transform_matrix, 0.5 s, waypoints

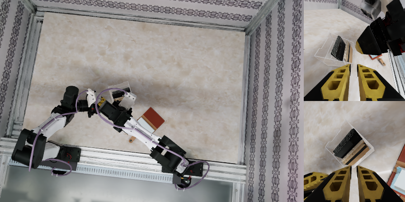R 263 26 85, 50 13 -86, -32 -89 -32, 11. L 256 100 92, 22 -88 -43, -87 -37 31, 13. Camera 55 -150 1451, 18 2 -98, 11 -99 0
right matrix: 0.804 -0.320 0.501 0.263 -0.433 -0.892 0.126 0.026 0.406 -0.319 -0.856 0.085; gripper: 0.011
left matrix: 0.431 -0.874 0.224 0.256 -0.302 -0.374 -0.877 0.100 0.850 0.310 -0.425 0.092; gripper: 0.013

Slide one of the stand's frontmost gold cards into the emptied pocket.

right matrix: 0.631 -0.697 0.340 0.266 -0.758 -0.647 0.080 0.024 0.164 -0.309 -0.937 0.066; gripper: 0.012
left matrix: 0.475 -0.861 0.182 0.247 -0.306 -0.356 -0.883 0.101 0.825 0.364 -0.433 0.085; gripper: 0.014
